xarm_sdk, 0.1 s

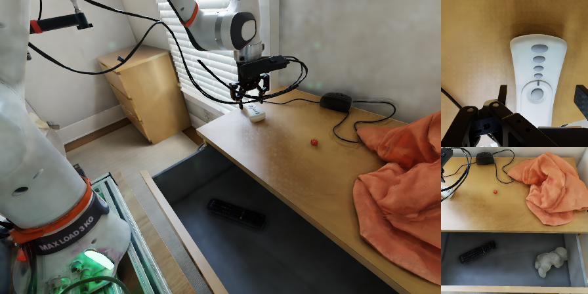R 603 150 43, -1 0 -100, -95 33 1, 76. Camera 123 -396 432, 40 68 -61, 79 -60 -16
arm.set_servo_cartesian([603.2, 149.7, 42.7, 179.3, -0.3, -109.0])
arm.set_gripper_position(733)

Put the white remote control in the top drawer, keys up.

arm.set_servo_cartesian([605.4, 151.3, 18.2, 179.8, 0.3, -109.4])
arm.set_gripper_position(732)
